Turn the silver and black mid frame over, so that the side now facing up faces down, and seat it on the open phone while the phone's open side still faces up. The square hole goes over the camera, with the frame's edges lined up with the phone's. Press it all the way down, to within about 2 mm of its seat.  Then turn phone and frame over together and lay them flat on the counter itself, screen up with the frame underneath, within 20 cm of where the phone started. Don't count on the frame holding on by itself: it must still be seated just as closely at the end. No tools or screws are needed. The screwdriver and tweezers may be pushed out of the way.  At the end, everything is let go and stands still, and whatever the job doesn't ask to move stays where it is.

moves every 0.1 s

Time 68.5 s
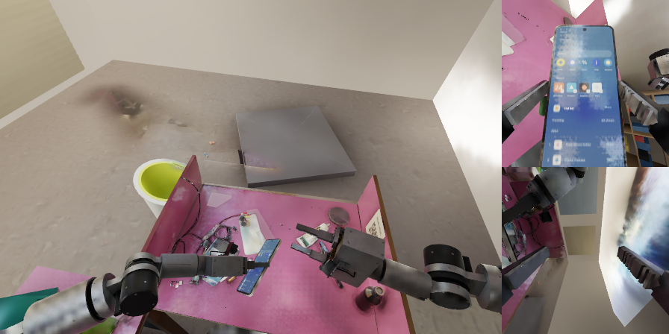C547 R518624310409500540502400503078e645609262 L499664310588544519548420464076e382632258 E500547

L502525501504500508490e511503496
L502534501505501512490e516504496
L501541500507502515490e520504495
L500545500509502517490e523504493
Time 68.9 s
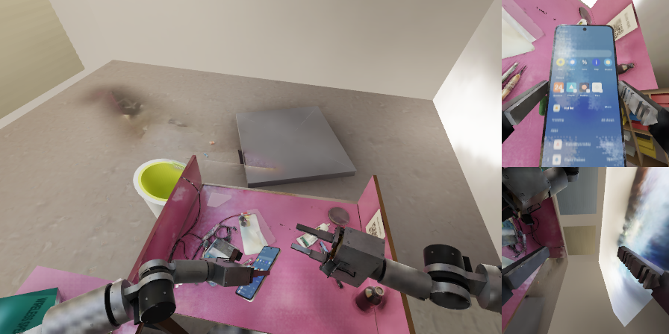C547 R518624310409500540502400503078e645609262 L499681311577559523563436456076e389634256 E500547

L500546499510502519490e525503493
L499543499511503520490e527502493
L498538500512504520490e528501492
L498532500512505519490e527500492
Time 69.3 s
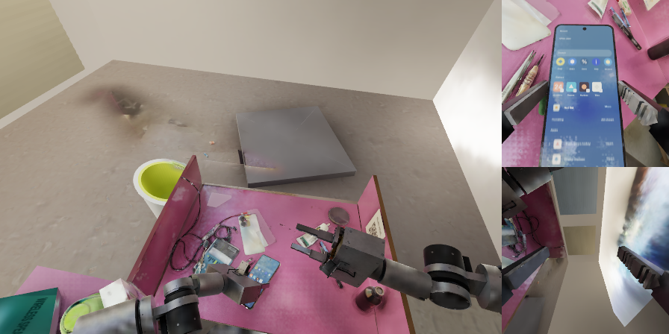C547 R518624310409500540502400503078e645609262 L498699311558575531575465444076e401634253 E500547

L498525500512505518490e526499493
L499519501512505516490e524498493
L501512502511505513490e521497494
L502507501508504511490e517497496
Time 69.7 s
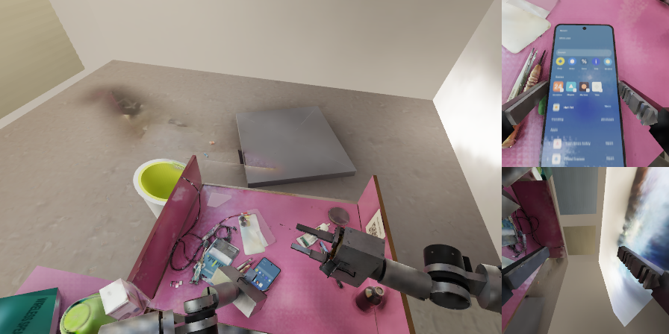C547 R518624310409500540502400503078e645609262 L498706312543581540575493434076e410633251 E500547

L501504501506503508490e513498497
L501501501504501504490e507499498
Le503500500
hold
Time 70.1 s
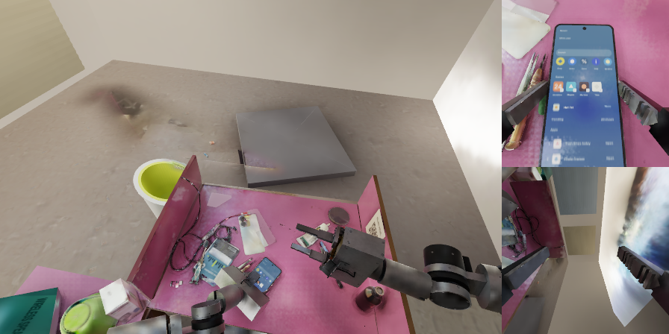C547 R518624310409500540502400503078e645609262 L499706312539581543574500433076e414633250 E500547

hold
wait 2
L500502500
L500503500
L500503500
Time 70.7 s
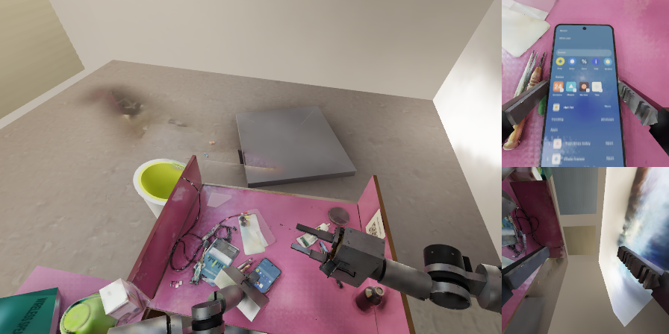C547 R518624310409500540502400503078e645609262 L498707312539581543574500433076e414633249 E500547

L500503500e507501489
L500502500e508501487
L500503499
L501503500
